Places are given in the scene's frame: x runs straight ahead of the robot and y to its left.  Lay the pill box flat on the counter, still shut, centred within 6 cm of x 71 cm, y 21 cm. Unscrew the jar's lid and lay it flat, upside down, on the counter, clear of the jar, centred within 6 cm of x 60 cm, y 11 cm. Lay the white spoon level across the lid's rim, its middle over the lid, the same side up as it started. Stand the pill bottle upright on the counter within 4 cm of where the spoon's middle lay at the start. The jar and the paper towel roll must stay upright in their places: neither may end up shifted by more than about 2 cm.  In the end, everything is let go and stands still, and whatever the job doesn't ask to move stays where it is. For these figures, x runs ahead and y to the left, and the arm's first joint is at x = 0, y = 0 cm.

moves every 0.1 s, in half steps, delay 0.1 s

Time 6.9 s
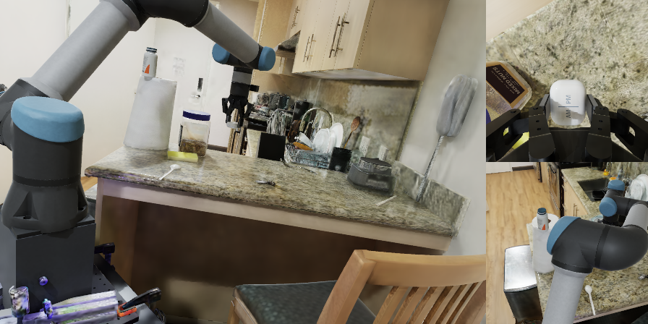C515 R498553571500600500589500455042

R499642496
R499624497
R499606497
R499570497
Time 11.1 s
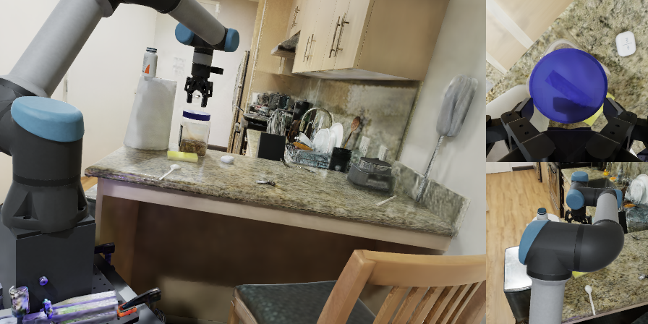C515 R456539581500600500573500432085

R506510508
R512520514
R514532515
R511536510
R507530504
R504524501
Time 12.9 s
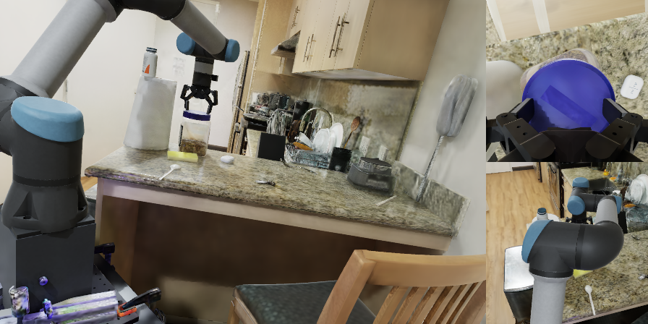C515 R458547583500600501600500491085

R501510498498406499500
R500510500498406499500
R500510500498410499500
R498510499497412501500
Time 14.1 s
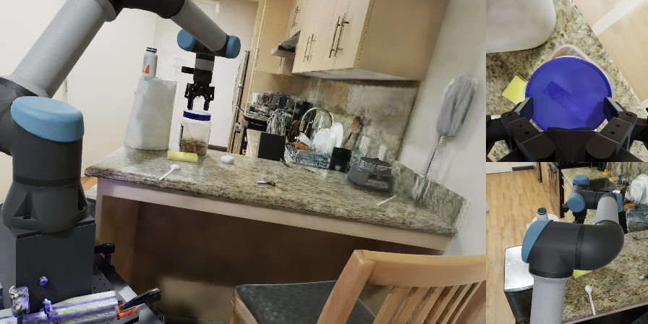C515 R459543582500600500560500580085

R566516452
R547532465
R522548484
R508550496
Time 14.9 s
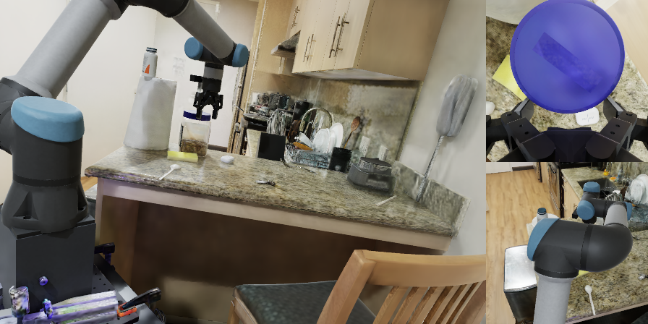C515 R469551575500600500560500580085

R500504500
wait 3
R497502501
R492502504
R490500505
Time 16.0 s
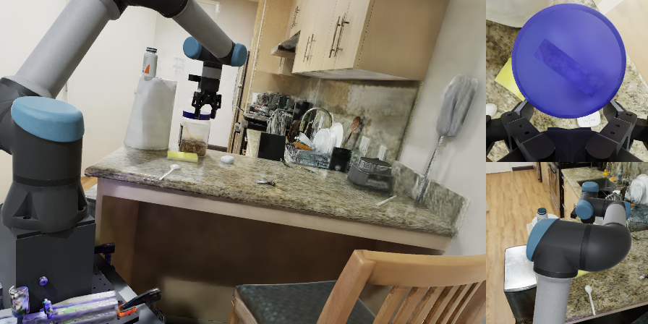C515 R467549576500600499560500580085

R477452518
R480474517
R483482513
R491492508
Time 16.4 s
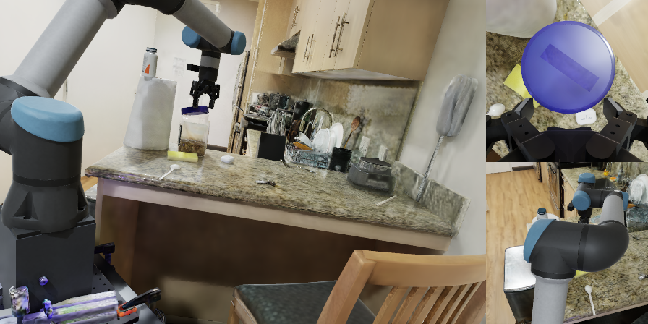C515 R464541578500600500560500580085

R494494504
R499496502
hold
hold
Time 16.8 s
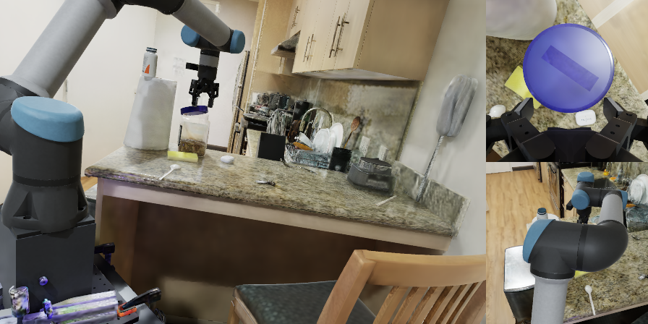C515 R463540579500600500560500580085

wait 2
R514492488501506504500
R531484476499514510500
R528484478496542526492
R514488488494568538492
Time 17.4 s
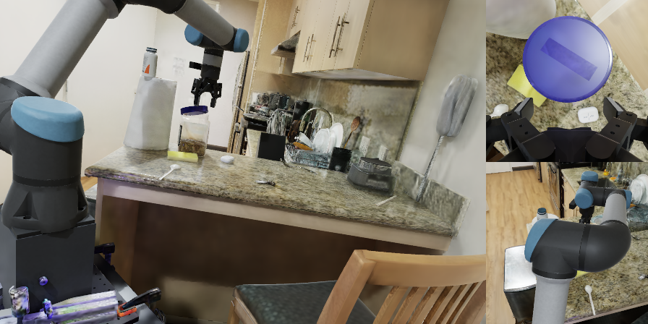C515 R466539577496600499565503576084

R504494495493584546483
R506494496493584548490
R506496496493584548483
R507496498492586550491
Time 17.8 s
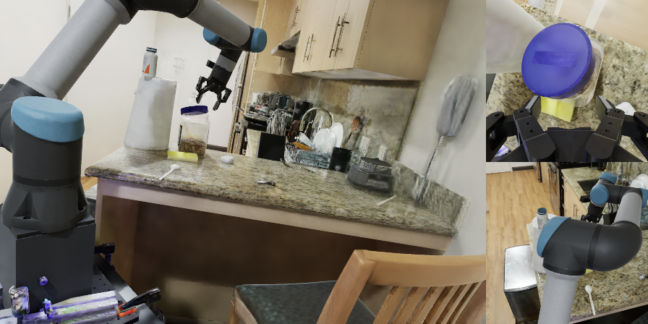C515 R467537576468595504589529536066

R508496496491584547483
R508492496493584548490
R506490496491582546482
R506490496493580546491
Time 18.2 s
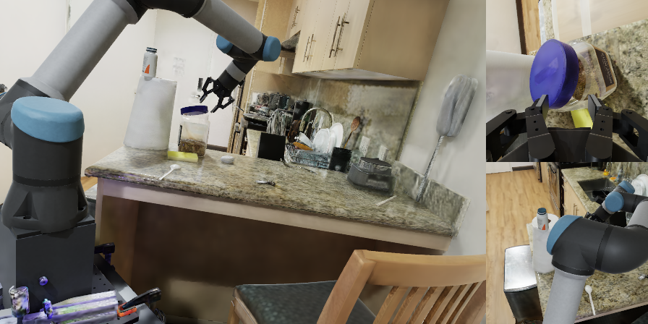C515 R468537576447582523581557486048

R505490497495560534490
R505492497496544524500
R503492497499520510500
R504494495499508504500
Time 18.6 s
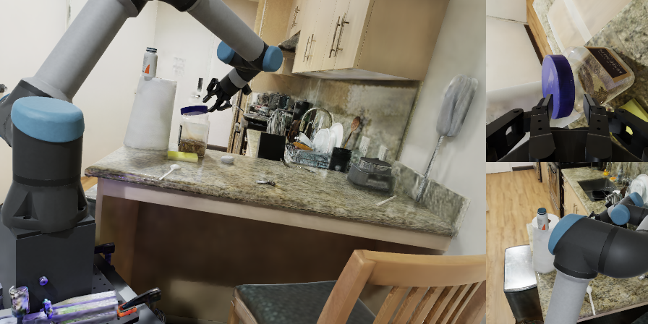C515 R468536576442571540557570458038

R501494496
R501496496
R501496498
R501496498
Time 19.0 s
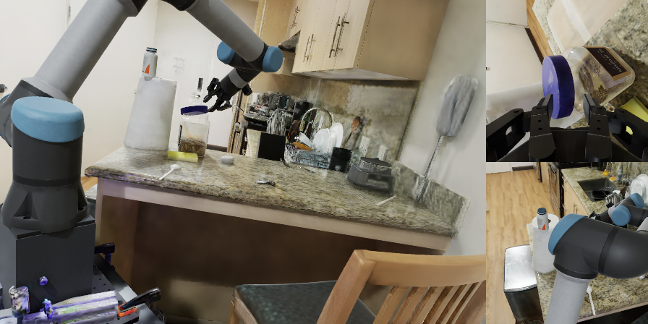C515 R468536575443571541556570457038

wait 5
R494510506
R486520510
R481526513
R482524511
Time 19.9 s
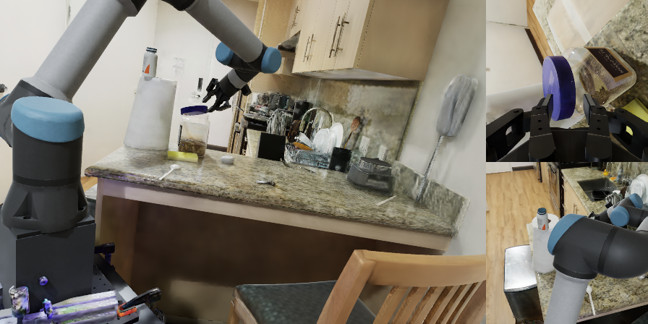C515 R468536576443571541557570457038

R481518513
R481512513
R484508511
R489504509
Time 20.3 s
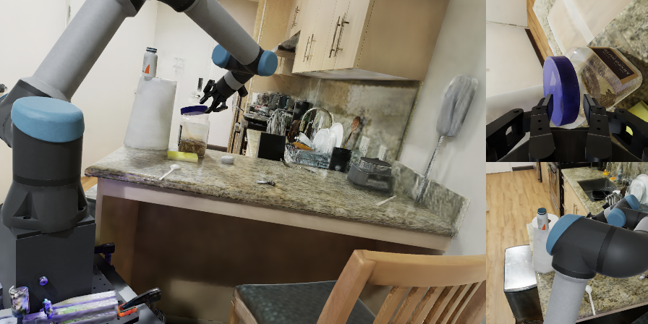C515 R465538578443571542557570457038

R494502504510500514500
R499500502520500528500
R503502499526500536500
R503504499525500538500
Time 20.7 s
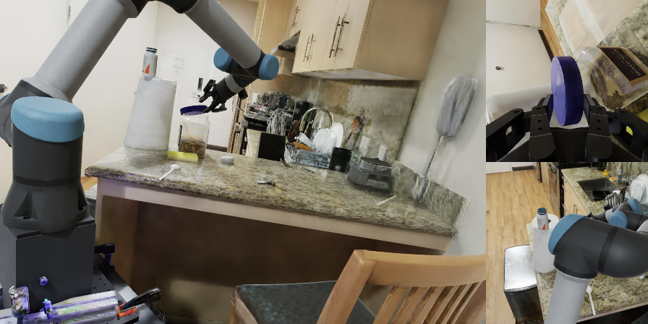C515 R464537579436561547549579463038

R497510501520500530500
R494512504515500524500
R494514506507500511500
R497512503503500505500
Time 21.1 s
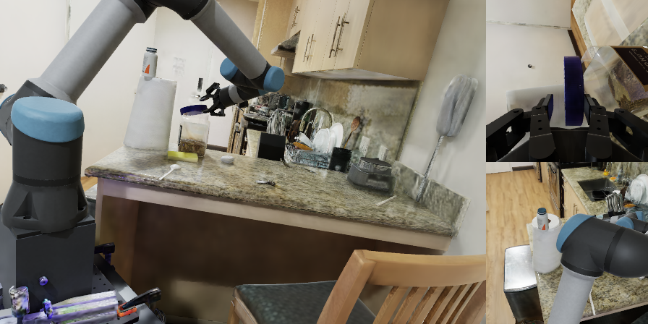C515 R463537579427543554534590474038

R497512501499500502462
R498510499499500502462
R497510501499500502464
R500508500497500501478
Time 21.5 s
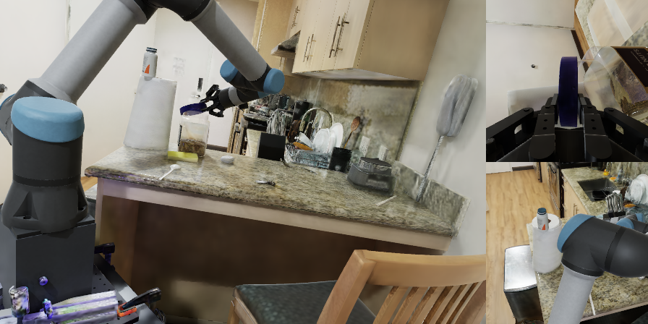C515 R463538579427541554533591475022

R500508500497500501478
R500506500499500502478
R499506502
R500504500
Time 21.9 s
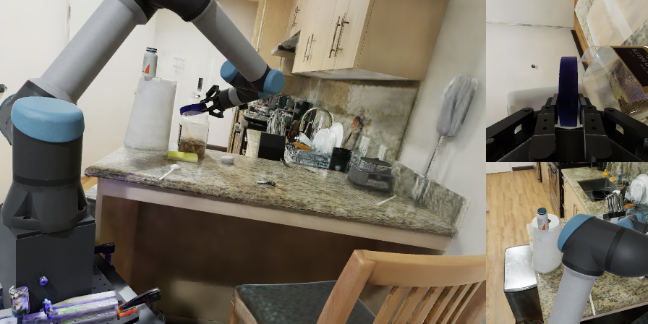C515 R463538579427541554533591475022

hold
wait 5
R498476499
R498450499
R511426493503498497490
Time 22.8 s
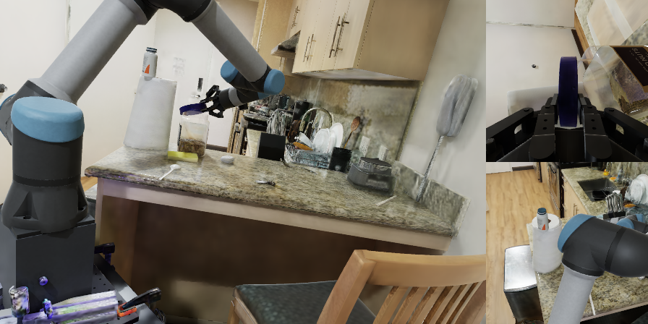C515 R463537579426541554532591474022

R521418486506496494490
R560440459519490487490
R588466436529486482490
R611488419540482473490
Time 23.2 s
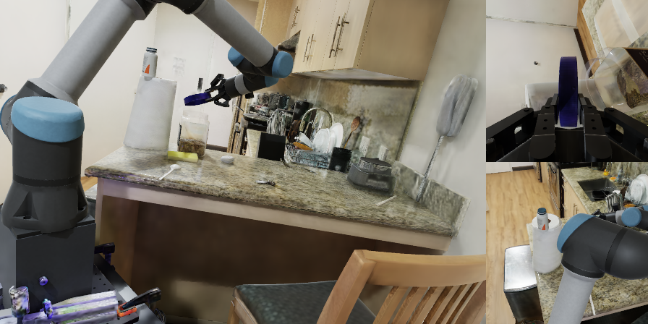C515 R469526574426541553537591481022

R607496417544480468490
R591512416562470451490
R576528417578460437490
R550540424590454424490
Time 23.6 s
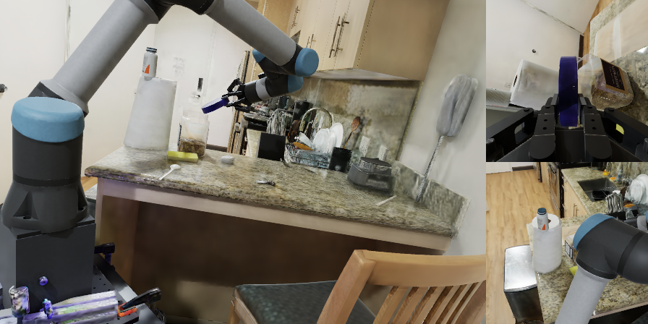C515 R487528559427541555558580518022

R534542429591454421490
R521546435592454419490
R521550435591452416490
R523558438587450415490
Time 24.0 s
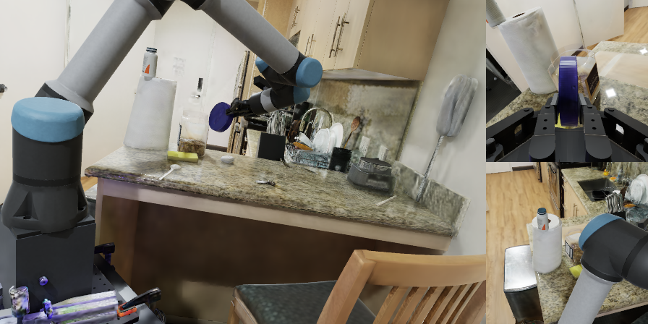C515 R493538546431544558570519569022

R523560438585448414490
R522566440583448414490
R519568441583446414490
R519572443581446413490
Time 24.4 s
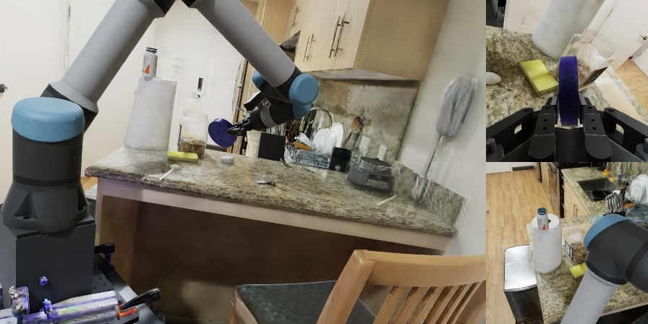C515 R496549536436547560541455579022

R521574444579446412490
R518572453564458428490
R514570465550468445490
R508556482526484473490
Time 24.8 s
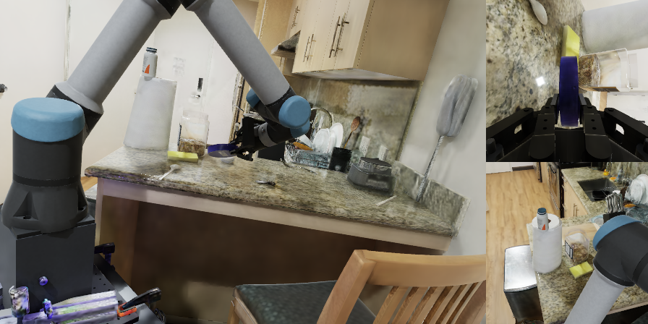C515 R500565525442550564477414546022

R505546491513492487490
R503522499
R502508501
hold
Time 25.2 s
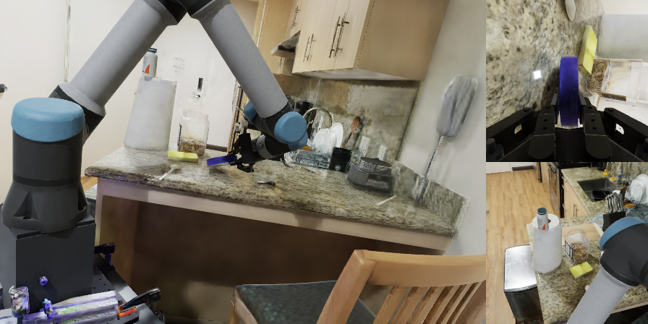C515 R500573523442550565467413537022

hold
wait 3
R502498501500500500518
R500498500500500500518
R500498500500500500518
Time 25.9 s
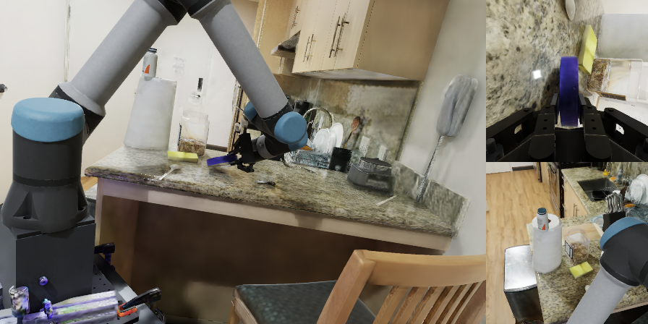C515 R500573523443550565467413537026

R500500500500500500510
R505512497
R506526494
R513532487
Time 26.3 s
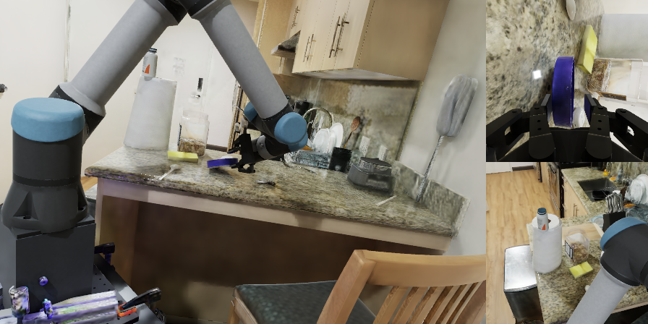C515 R500573523442550565467413537040

R514530483
R520518479
R521510473
R526502471
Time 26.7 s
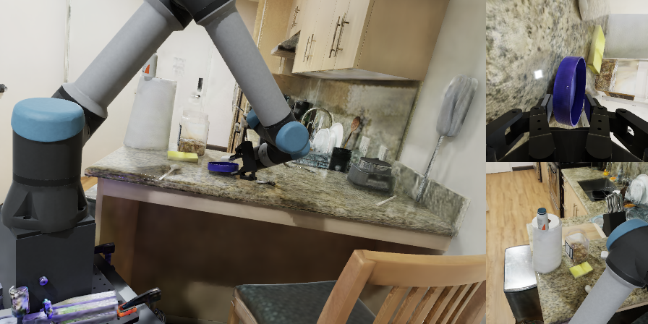C515 R503578520443550565467413537040

R526502471
R516502482
R507502492
hold
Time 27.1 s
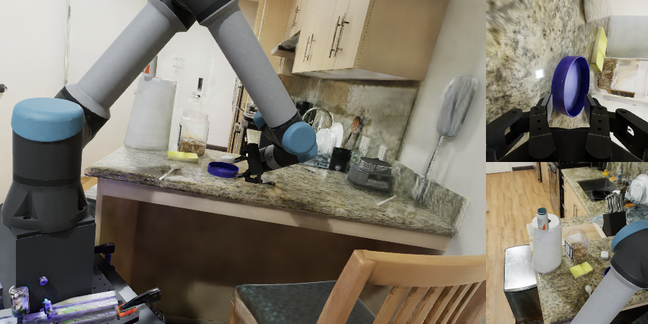C515 R507578516443550565467413537040

hold
R500472500
R498444499
R467432498491490482500
R435442493482478467500
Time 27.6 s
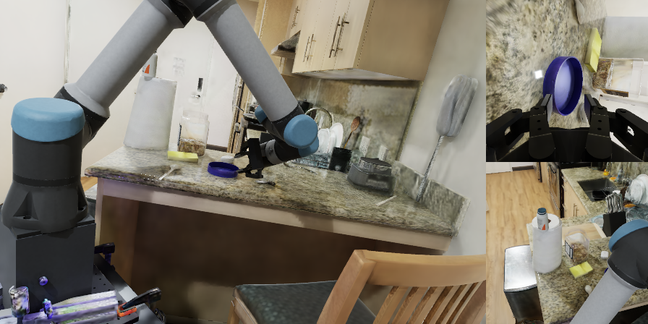C515 R507574515442550565467413537040

R402470491474468451506
R392492490471464448506
R385508490470462444511
R386506488470462444505
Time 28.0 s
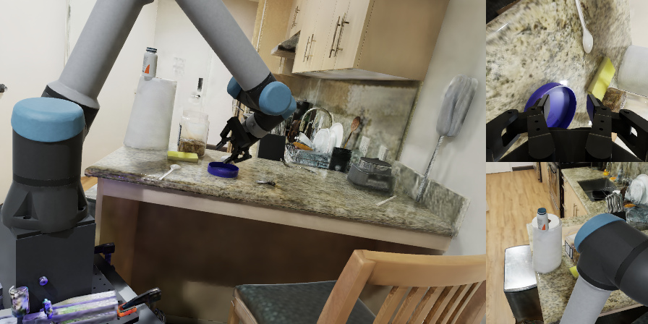C515 R490568513450575543436435540046

R384508487472462444510
R384506487472462444506
R384506489470462444511
R385506490470462444506
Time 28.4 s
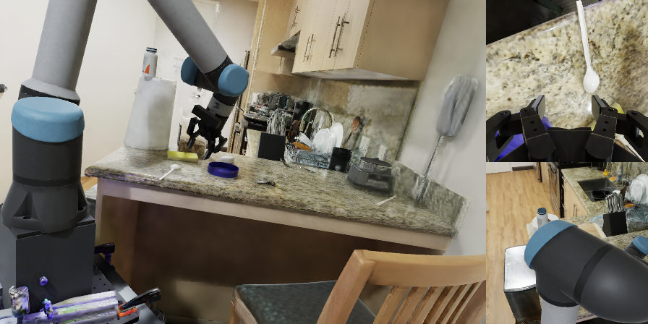C515 R469570511474595518410470530057

R408504491476470456507
R429502493482476467500
R463500496490490484500
R482500498496496492500
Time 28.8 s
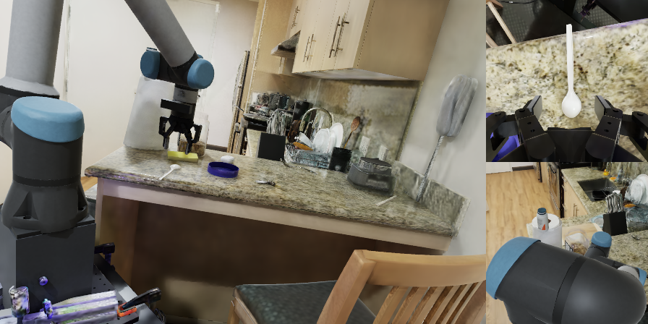C515 R454571510498600500401498515064

hold
hold
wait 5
R499518497
R500538494500498500500
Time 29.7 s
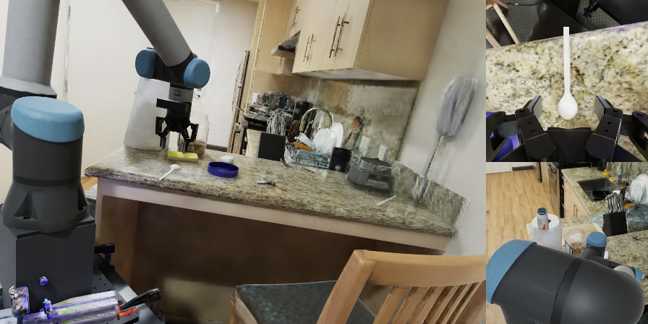C515 R452571509500600500401500515064

R499556491
R501560492
R500556494
R501550496
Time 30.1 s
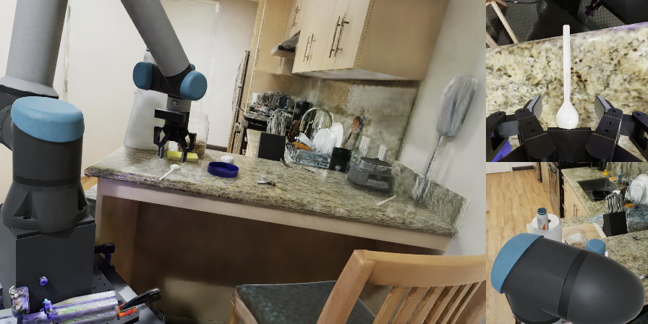C515 R452580508500600500401500514064

R501534498
R501522498
R501512498
R501512498
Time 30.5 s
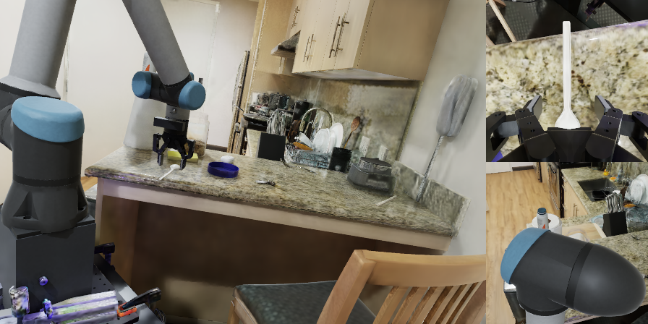C515 R452585508500600500401500514064

R501510498500498500460
R501508498500498500460
R501506498499498502460
R501504498499500502460
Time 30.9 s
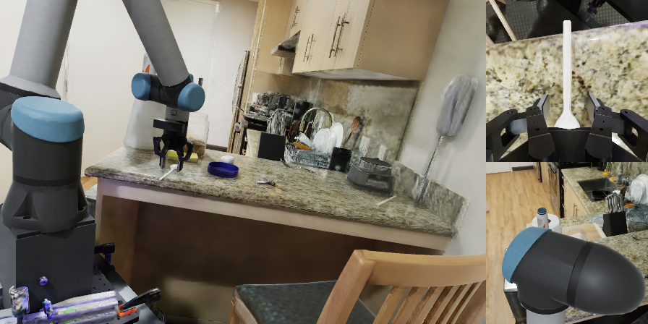C515 R452586508501600500401500513040

R503504499499500502468
R502502501500500500480
R502502501500500500491
R500502500500500500490
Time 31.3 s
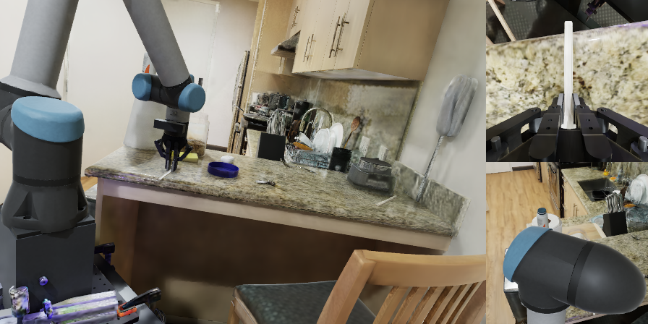C515 R452586508500600500401500513010

R500502500500500500490
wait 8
R499472497
R499442497
R514414509
R530408518
R574434543
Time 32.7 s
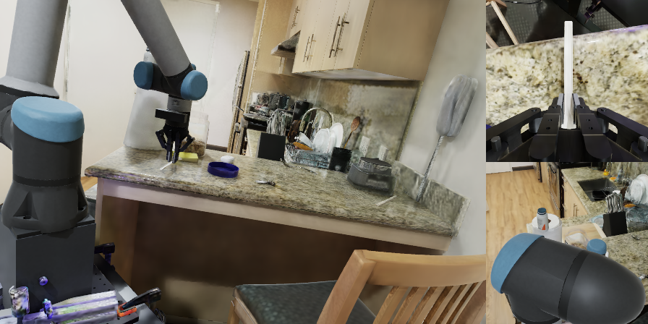C515 R453576508500600500401500513010

R607466560
R631492575
R631498575
R631502575
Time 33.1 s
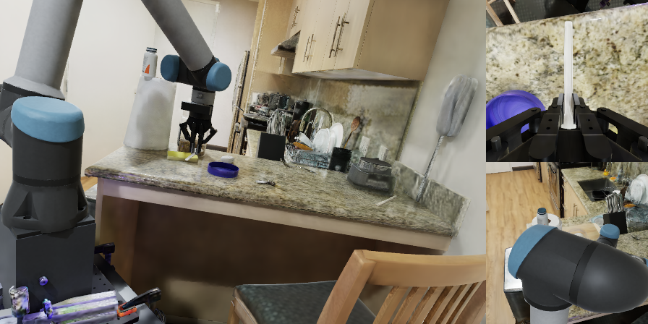C515 R469570517500600500401500513010

R629504574
R598526555
R567548539
R529554516
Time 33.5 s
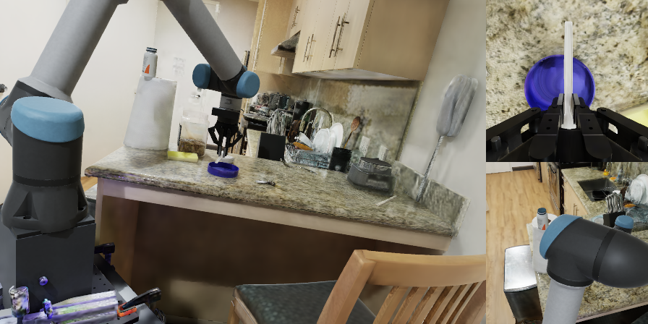C515 R492572531500600500401500513010

R514542509
R504520501
R502508501
hold
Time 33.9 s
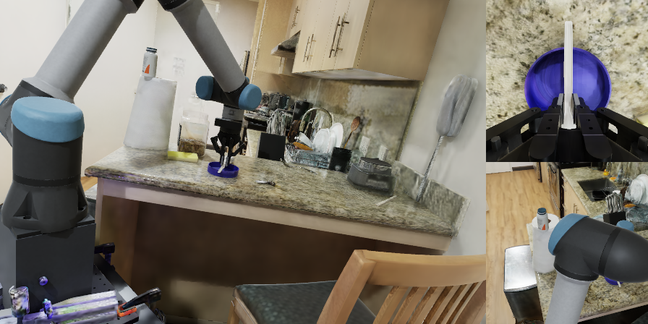C515 R495580533500600500401500513010

hold
hold
R502500501500500500525
R502500501500500500525
R500500500500500500525
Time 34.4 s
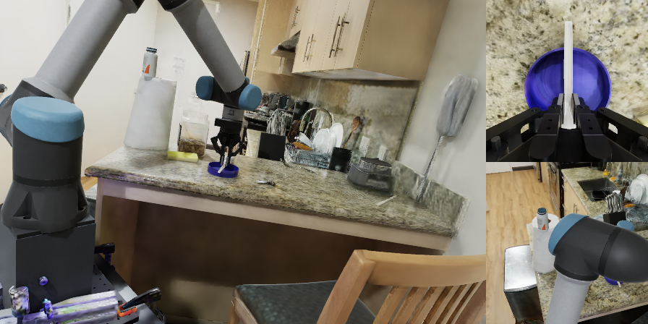C515 R495581532500600500401500513010

R500500500500500500514
hold
hold
hold
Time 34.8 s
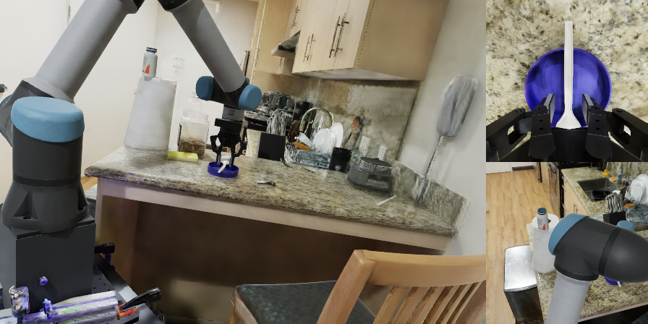C515 R495581532500600500401500513035

hold
R499468502
R499436502
R480394510
R460378519
R431364530501500498512
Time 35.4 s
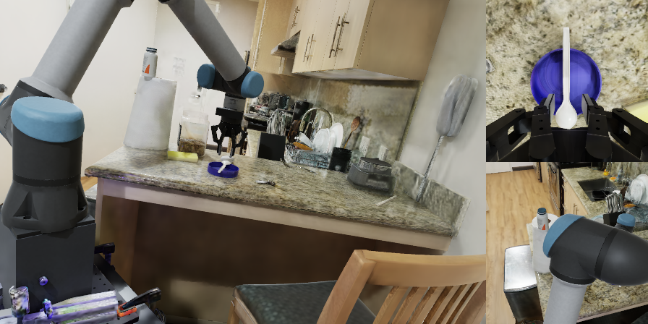C515 R493569533499600500401499513035

R419366536501500498512
R407364539501500498520
R409366540500500500509
R407364539500500500518
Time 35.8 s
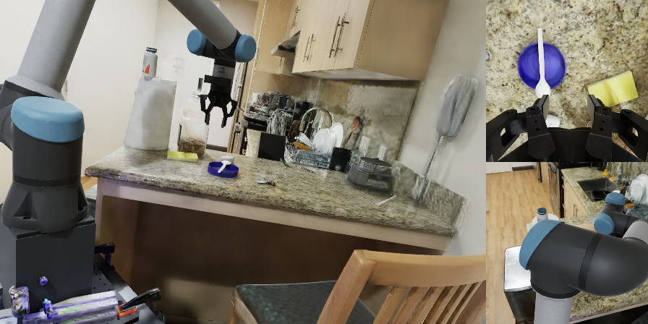C515 R481548538500600499401500513047

R407366539503500499510
R405364538503500499520
R408366537503500499510
R407364539500500500517
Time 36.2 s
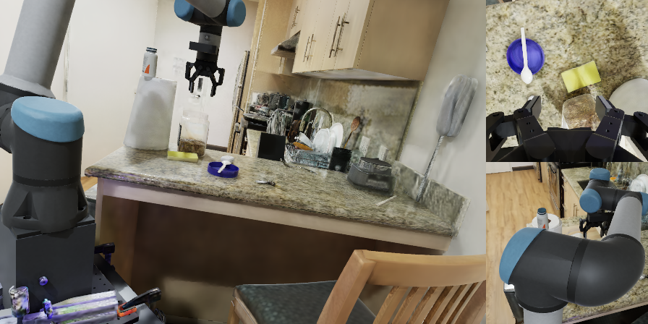C515 R462521546500600500401500514071

R406366536500500500509
R401370539500504500510
R398380540501510498500
R386406547501530498500
